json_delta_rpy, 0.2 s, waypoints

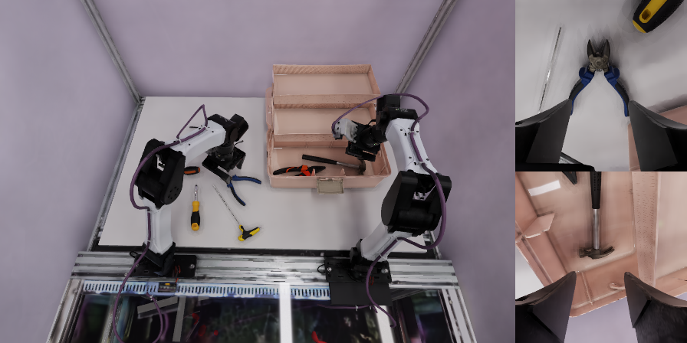R 364 -329 167, 33 28 -90, 94 -18 29, 58. L 319 110 71, 7 14 -99, 87 -50 -1, 70. Camera -205 -8 944, 52 2 -85, 3 -100 -1

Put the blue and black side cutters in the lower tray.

{"right": {"position": {"x": -0.5, "y": 3.4, "z": 0.8}, "rotation": {"roll": 0.0, "pitch": 0.0, "yaw": -0.2}, "grip": 0.64}, "left": {"position": {"x": -0.2, "y": 0.1, "z": 0.0}, "rotation": {"roll": 0.0, "pitch": 0.1, "yaw": 0.0}, "grip": 0.77}}
